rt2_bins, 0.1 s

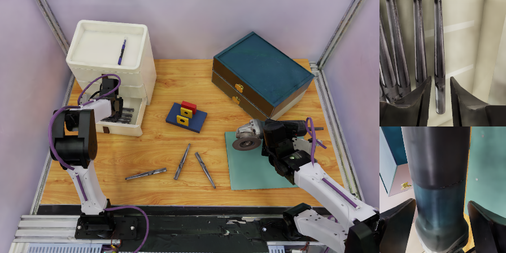R 307 -245 145, 78 -28 -57, -59 0 -81, 71. L 474 339 35, 51 36 -78, 85 -10 51, 22. Camera -158 15 971, 50 2 -86, 1 -100 -1

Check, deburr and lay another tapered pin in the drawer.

0 128 128 128 128 128 128 167 125 128 137 128 128 128 192
